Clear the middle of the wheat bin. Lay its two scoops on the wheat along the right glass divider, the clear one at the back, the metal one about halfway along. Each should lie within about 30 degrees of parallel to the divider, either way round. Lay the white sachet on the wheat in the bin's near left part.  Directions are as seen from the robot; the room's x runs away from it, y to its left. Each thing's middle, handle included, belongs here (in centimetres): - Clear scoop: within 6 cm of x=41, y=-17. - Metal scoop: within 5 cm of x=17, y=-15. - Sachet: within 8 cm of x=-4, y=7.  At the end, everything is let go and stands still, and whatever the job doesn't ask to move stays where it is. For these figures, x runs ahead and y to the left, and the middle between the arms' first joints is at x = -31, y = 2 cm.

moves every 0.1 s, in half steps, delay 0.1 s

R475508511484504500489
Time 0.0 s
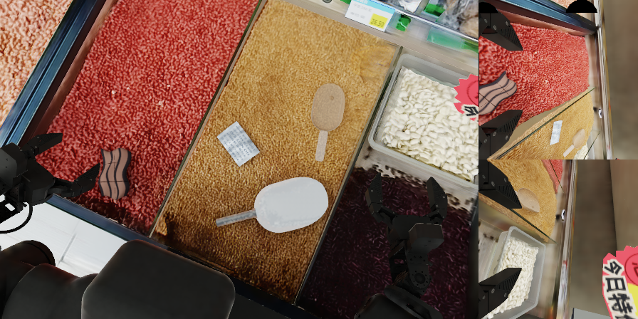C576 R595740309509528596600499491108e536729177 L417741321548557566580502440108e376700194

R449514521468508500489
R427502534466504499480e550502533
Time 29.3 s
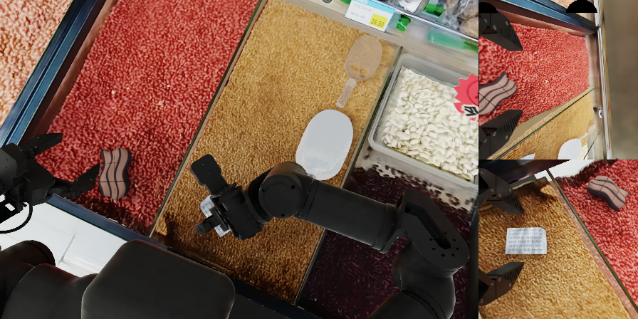C576 R492762285479597510580512558097e578682254 L417741321548557566580502440108e376700194

R509436508503498499506
R505468503
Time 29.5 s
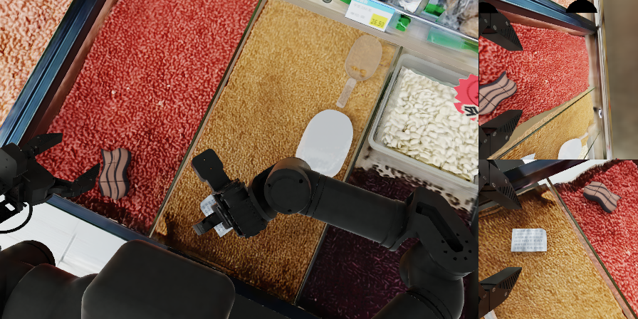C576 R493754286479597510580511559107e580678254 L417741321548557566580502440108e376700194

R503488506e501502498
hold
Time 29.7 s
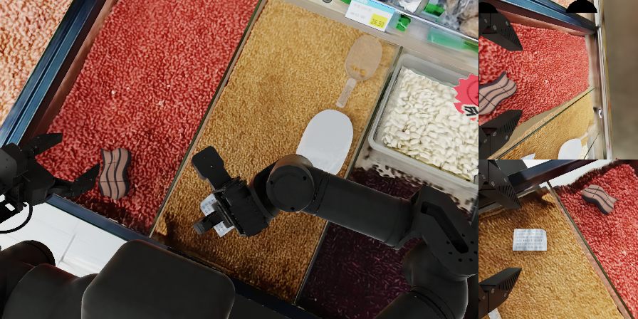C576 R494752286479597511580511559108e580676254 L417741321548557566580502440108e376700194

hold
hold
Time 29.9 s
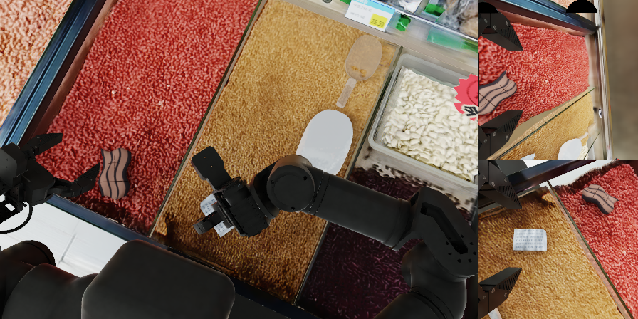C576 R494752286479597511580511559108e580677254 L417741321548557566580502440108e376700194

hold
hold
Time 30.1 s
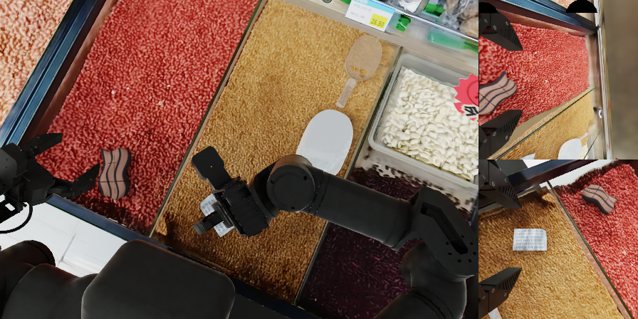C576 R494752286479597510580511559108e580677254 L417741321548557566580502440108e376700194

hold
hold
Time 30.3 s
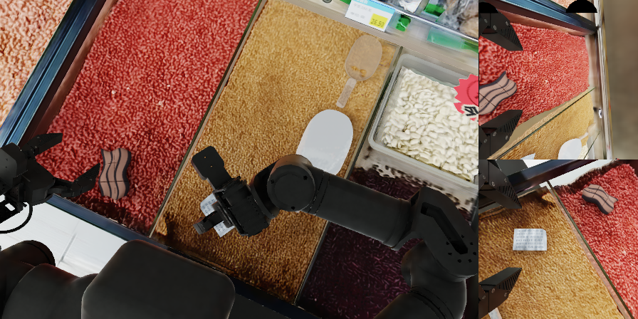C576 R494752286479597510580511559108e580677254 L417741321548557566580502440108e376700194

hold
hold
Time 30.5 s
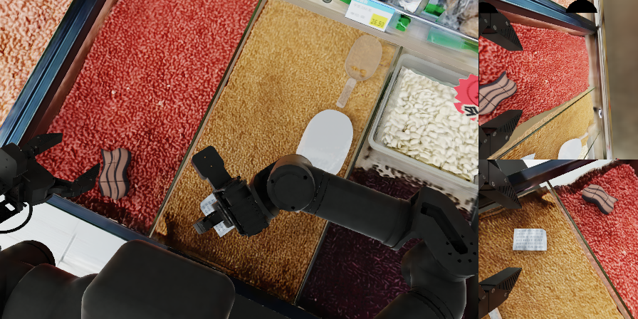C576 R494752286479597511580511559108e580677254 L417741321548557566580502440108e376700194

hold
hold
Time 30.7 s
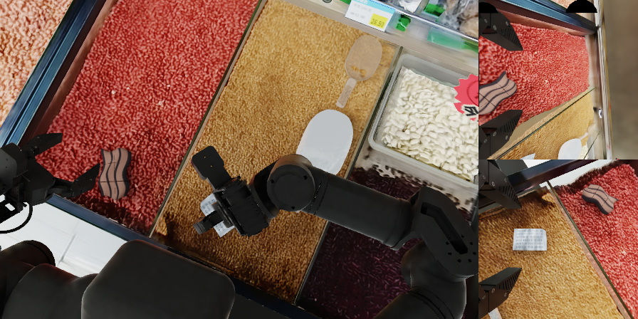C576 R494752286479597511580511559108e580677254 L417741321548557566580502440108e376700194

hold
hold
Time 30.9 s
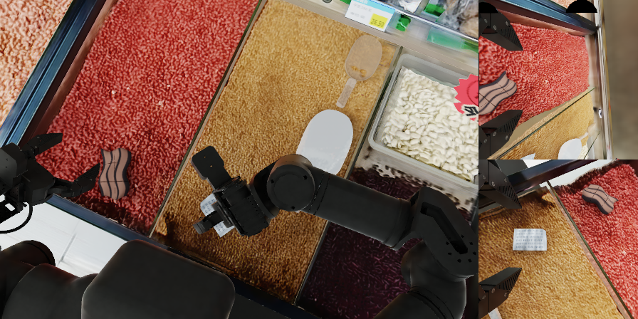C576 R494752286479597511580511559108e580677254 L417741321548557566580502440108e376700194

hold
hold
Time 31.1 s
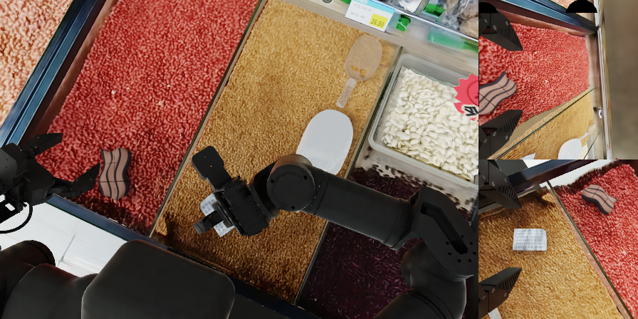C576 R494752286479597511580511559108e580677254 L417741321548557566580502440108e376700194

done
